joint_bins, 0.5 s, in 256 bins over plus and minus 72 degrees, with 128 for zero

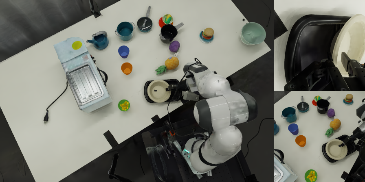R joints 11 18 -21 -146 79 131 -68, 414 41 40, 15 64 -75, 17 73 66, 25. Camera 182 340 1389, 21 -7 -98, -30 -96 0

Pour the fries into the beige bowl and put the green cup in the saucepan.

135 102 130 124 89 133 212 74
